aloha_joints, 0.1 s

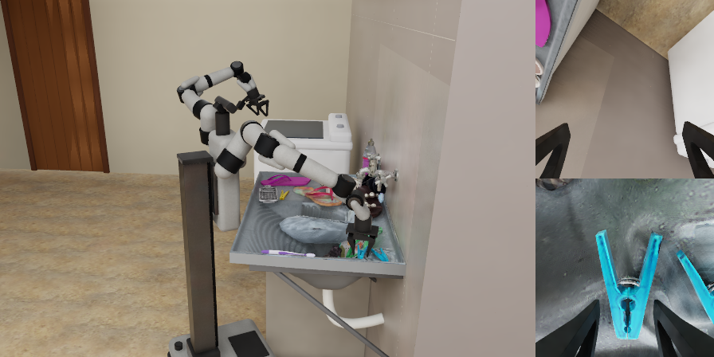R joints -53 95 -64 -72 16 2 -66, 302 -642 12, 0 -1 -100, 77 -64 0, 42. L joints -101 95 -64 -99 -17 -82 -55, 340 339 288, 38 -8 -92, -11 99 -13, 89. Torso joints 678. Base. Camera -532 -1819 792, 36 87 -34, 92 -39 0
[-1.755, 1.665, -1.110, -1.732, -0.304, -1.435, -0.959, 0.99, -0.933, 1.657, -1.113, -1.248, 0.280, 0.031, -1.152, 0.47, 0.678, 0.000, 0.000, 0.000]

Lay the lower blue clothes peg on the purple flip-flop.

[-1.755, 1.665, -1.110, -1.732, -0.304, -1.435, -0.959, 0.99, -0.933, 1.657, -1.112, -1.249, 0.280, 0.031, -1.150, 0.16, 0.678, 0.000, 0.000, 0.000]
